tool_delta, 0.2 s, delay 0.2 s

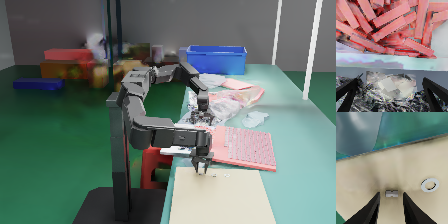R 154 774 1327, 0 100 0, 94 0 -33, 35. L 220 794 1948, 0 100 -1, -98 0 19, 99. Base. Camera 811, 0 34 94, 100 0 0

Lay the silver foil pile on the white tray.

R500499503501500500501 L500501505500500500501 B500500500
